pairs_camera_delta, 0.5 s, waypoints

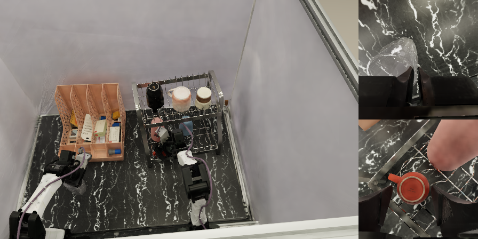R -92 156 1520, -66 -7 74, 59 -66 46, 76. L -476 301 1373, 12 25 96, 92 33 -20, 6. Camera 1419, 0 -57 -82

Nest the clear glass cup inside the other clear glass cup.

R: position x=-1 y=-4 z=-1 rotation rx=+0.6 ry=+0.3 rz=+0.8 grip=-1 | L: position x=+0 y=-1 z=-2 rotation rx=+0.6 ry=+0.1 rz=+0.0 grip=-6
